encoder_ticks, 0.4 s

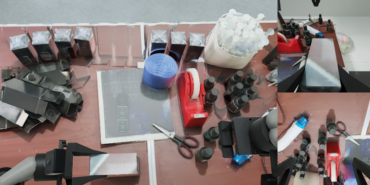R joints -5 74 -7 -141 -24 -51 -92, 312 -180 222, 1 0 -100, -1 100 0, 89. L joints -1 75 -42 -108 35 -39 -54, 281 117 165, 2 -99 -17, -100 -2 0, 43. Camera 228 63 745, 36 -5 -93, -3 -100 4
1993,2887,1970,441,1778,1472,1007,89,2033,2900,1571,818,2443,1608,1434,43

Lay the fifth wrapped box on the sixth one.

1993,2887,1970,441,1778,1472,1007,89,2036,2893,1571,819,2441,1612,1433,0
